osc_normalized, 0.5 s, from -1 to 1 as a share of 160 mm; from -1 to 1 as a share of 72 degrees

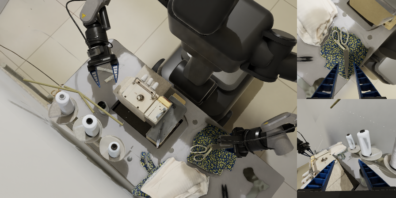R 350 -225 240, 57 80 -17, 77 -60 -21, 69. L 206 325 115, 29 -31 -90, -73 -68 0, 39. Camera 533 153 1410, -20 -17 -97, -64 77 0

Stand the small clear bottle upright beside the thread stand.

[0.081, -0.055, -0.124, -0.057, -0.027, 0.027, -0.38, 0.000, 0.000, 0.000, 0.000, 0.000, 0.000, 0.20]
